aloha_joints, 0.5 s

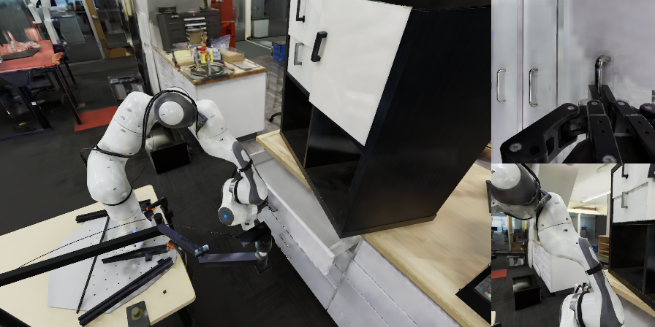R joints -4 39 -20 -127 126 124 -53, 579 -140 36, 77 33 -55, 59 -2 81, 8. Camera 92 -775 919, 40 67 -62, 86 -51 -1
[-0.069, 0.679, -0.348, -2.224, 2.208, 2.171, -0.924, 0.09]

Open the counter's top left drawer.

[-0.057, 0.661, -0.352, -2.248, 2.225, 2.201, -0.931, 0.34]
